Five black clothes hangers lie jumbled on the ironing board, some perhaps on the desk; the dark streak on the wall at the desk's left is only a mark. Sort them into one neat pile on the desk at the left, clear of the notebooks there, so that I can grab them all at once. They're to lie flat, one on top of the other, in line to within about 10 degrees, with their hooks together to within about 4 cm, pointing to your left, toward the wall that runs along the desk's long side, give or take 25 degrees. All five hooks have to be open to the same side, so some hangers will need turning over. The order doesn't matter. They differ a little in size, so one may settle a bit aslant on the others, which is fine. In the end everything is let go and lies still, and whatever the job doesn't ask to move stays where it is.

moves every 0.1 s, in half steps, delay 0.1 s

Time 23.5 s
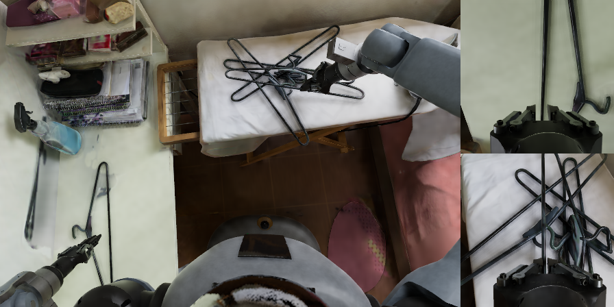C575 R531714352451586512520497598008e612607275 L369721241510585551403520486019e401604142

R498436500
R498436502
R498444500
R498468500
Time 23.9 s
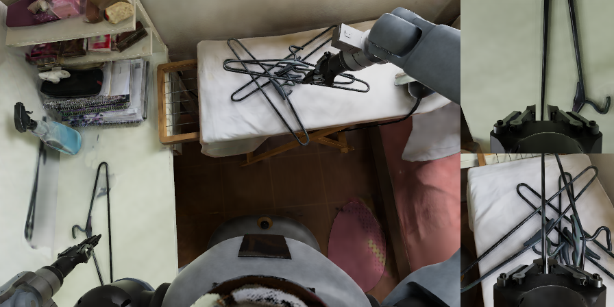C575 R531702352451586513520497598008e613602273 L369721241510585551403520486019e401604142

R498488500
hold
hold
R493498493e500500500
R470494485495500507493e496500502
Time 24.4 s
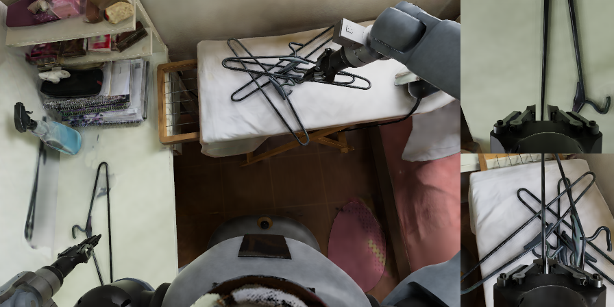C575 R531698353451586513520497598008e614601273 L369721241510585551403520486019e401604142

R437486472490498517493e491502509
R408480458486496523493e485504515
R386474444480498528493e482508520
R367462432477498532493e478508522
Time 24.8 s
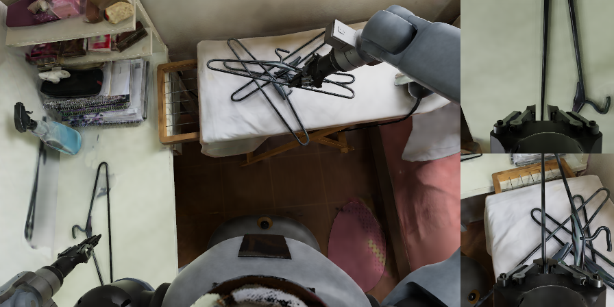C575 R516695346440580505519508598008e612601275 L369721241510585551403520486019e401604142

R360450423473496535493e474510524
R358440415469496537493e472512527
R357432411465498537493e470512527
R365424410461498536493e468512527
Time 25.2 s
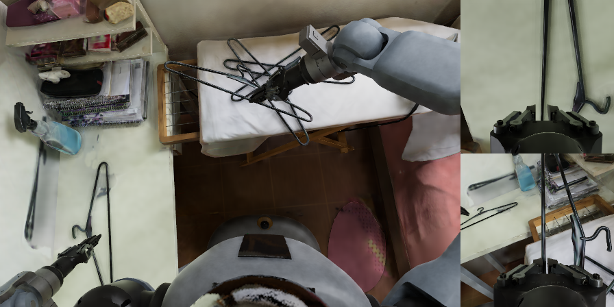C575 R488683330421560489513534593008e607603280 L369721241510585551403520486019e401604142

R373418413461498536493e468514527
R386414420461500534493e468514525
R401418425461500530493e470514523
R414420434462498528493e470514521
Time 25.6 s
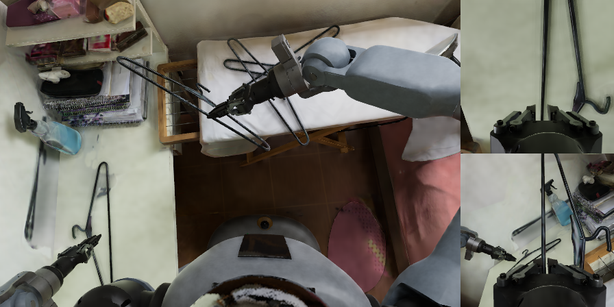C575 R465667315410536477503559581008e601605284 L369721241510585551403520486019e401604142

R429428444464500523493e472512519
R442438455470500519493e477510514
R454450464475500516493e481510512
R468462475481500512493e485508509
